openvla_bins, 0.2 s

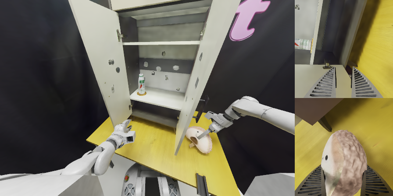R 456 311 687, -31 76 57, 82 -10 57, 106. L -132 195 627, 16 -12 98, 10 99 10, 41. Base. Camera 754, -1 -84 -54

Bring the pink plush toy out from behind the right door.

133 108 117 138 135 119 204 128 128 128 128 128 128 88 128 128 128
